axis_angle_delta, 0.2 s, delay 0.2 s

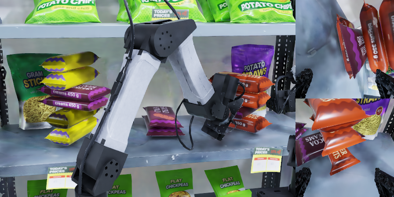R 340 -367 133, 93 17 -33, 17 -99 -4, 94. L 360 -186 91, 83 -43 -35, 10 -51 85, 94. Camera -570 212 396, 96 -16 -24, -16 -99 0

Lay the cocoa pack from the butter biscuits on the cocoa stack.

right position: 2.6 -0.4 0.6; rotation: 0.00 -0.80 0.60 18.2
left position: 1.6 -3.1 0.2; rotation: -0.99 0.08 0.14 19.0
